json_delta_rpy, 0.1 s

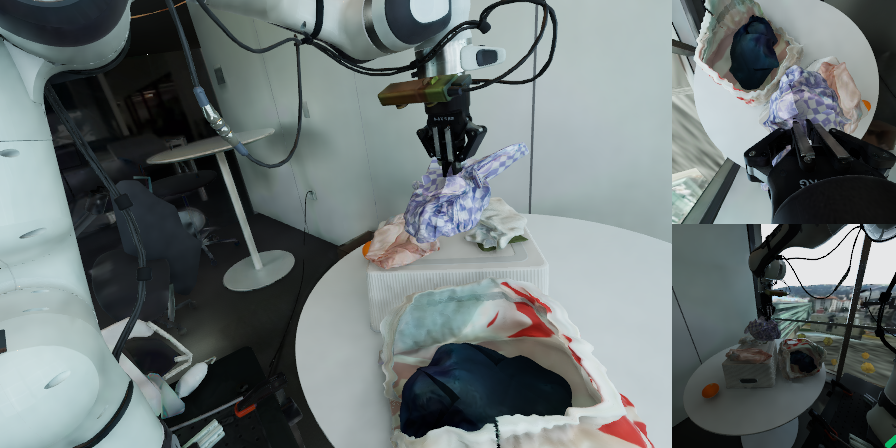R 631 56 355, 2 -1 -100, -10 99 -1, 18. Camera 188 -392 556, 36 85 -40, 87 -46 -20

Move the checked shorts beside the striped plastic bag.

{"arm": {"position": {"x": 4.1, "y": -14.2, "z": 0.1}, "rotation": {"roll": 0.0, "pitch": -0.4, "yaw": 0.1}, "grip": 0.00}}
